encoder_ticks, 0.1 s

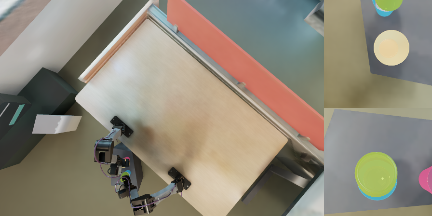R joints 146 146 73 15 6 7, -393 -18 -159, -36 38 -85, 69 73 4, 81. L joints -143 104 33 6 -1 -7, -250 112 -57, -31 -27 -91, -70 72 2, 92. Camera 280 123 1300, 4 3 -100, 66 -75 0
3705,3713,2873,2220,2120,2123,81,426,3237,2425,2112,2033,1973,92

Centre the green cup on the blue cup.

3690,3758,2923,2152,2072,2079,79,447,3173,2394,2135,2051,2044,93
